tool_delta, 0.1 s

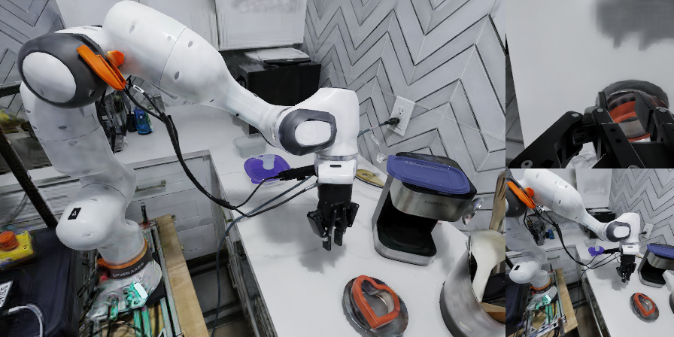R 178 481 378, 2 94 -34, 89 14 44, 33. Camera 602, -1 57 82, 100 2 0

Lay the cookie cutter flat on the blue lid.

R459505518507506504501
